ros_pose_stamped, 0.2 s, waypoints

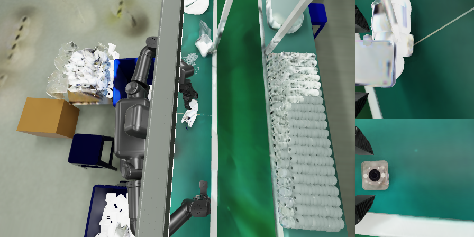R 365 -432 455, 0 -1 -100, 100 -8 0, 61. L 365 225 526, 33 -22 -92, 54 84 0, 88. Camera 221 -245 1792, 2 28 -96, 100 -6 0
right_pose: {position: {x: 0.3649, y: -0.4317, z: 0.4551}, orientation: {x: 0.737, y: 0.676, z: -0.003, w: 0.001}}
right_gripper: {position: 0.0613}
left_pose: {position: {x: 0.3654, y: 0.2246, z: 0.5256}, orientation: {x: 0.276, y: 0.940, z: -0.058, w: 0.192}}
left_gripper: {position: 0.0883}

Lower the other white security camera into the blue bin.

right_pose: {position: {x: 0.3652, y: -0.4321, z: 0.4549}, orientation: {x: 0.737, y: 0.676, z: -0.001, w: 0.002}}
right_gripper: {position: 0.0616}
left_pose: {position: {x: 0.3648, y: 0.2243, z: 0.5236}, orientation: {x: 0.277, y: 0.940, z: -0.064, w: 0.190}}
left_gripper: {position: 0.0482}
